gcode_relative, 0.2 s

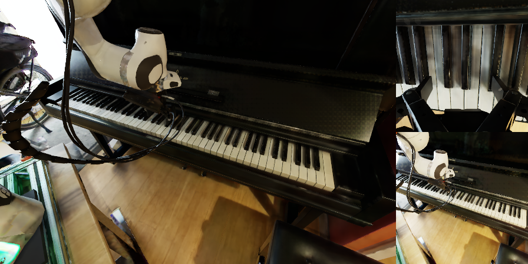R 486 134 11, -7 16 -98, 41 -90 -18, 88. Camera 271 -411 476, 43 56 -70, 76 -65 -5

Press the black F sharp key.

G91 G1 X-8.6 Y-10.2 Z16.9 A0.2 B-0.2 C0.1 S88.4
